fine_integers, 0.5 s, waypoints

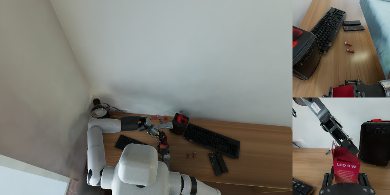R 316 -146 64, 99 13 -3, 13 -99 -4, 52. L 332 -158 132, -10 -65 -75, -99 -2 15, 55. Camera -89 -8 1362, 54 2 -84, 9 -100 3
31645,-14569,6433,-21726,-942,-21010,5165,33247,-15803,13243,18328,-16956,5276,5459

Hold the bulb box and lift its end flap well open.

31647,-14597,6410,-21726,-940,-21034,4892,33164,-15786,12986,18259,-16937,5369,6812
